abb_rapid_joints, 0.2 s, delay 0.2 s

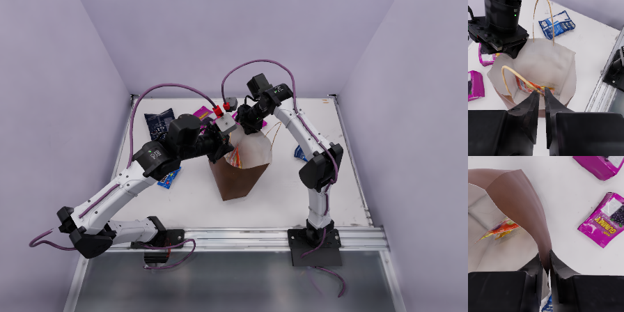R joints 30 117 125 -74 -23 -45, 367 -41 229, 12 52 -84, 98 -18 3, 8. L joints -48 68 79 -36 10 6, 221 21 351, 47 -78 -41, -86 -50 -2, 9. Camera -163 14 969, 49 -1 -87, -1 -100 1
T_ROB_R: MoveAbsJ [30.0,117.1,125.3,-74.3,-22.9,-44.8], vmax, fine, tool0;
T_ROB_R: g_MoveTo 7.5;
T_ROB_L: MoveAbsJ [-48.0,68.3,79.4,-35.6,10.1,5.9], vmax, fine, tool0;
T_ROB_L: g_MoveTo 9.5;

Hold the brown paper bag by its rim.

T_ROB_R: MoveAbsJ [30.0,117.1,125.3,-74.3,-22.9,-45.1], vmax, fine, tool0;
T_ROB_R: g_MoveTo 0.0;
T_ROB_L: MoveAbsJ [-47.9,68.9,79.4,-35.6,10.8,7.3], vmax, fine, tool0;
T_ROB_L: g_MoveTo 0.0;
